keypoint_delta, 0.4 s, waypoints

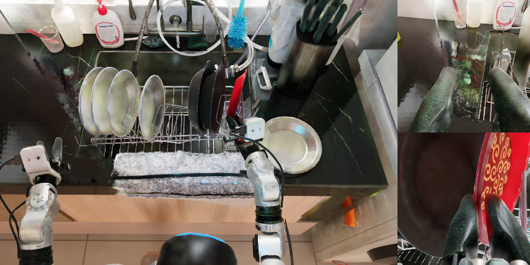R 102 741 451, -32 9 94, 94 18 30, 6. L -374 713 358, -24 19 95, 97 3 24, 30. Camera 864, 1 88 48, 100 -1 0

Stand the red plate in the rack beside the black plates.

R494509503505516500495512496 L500500500506500500497499499
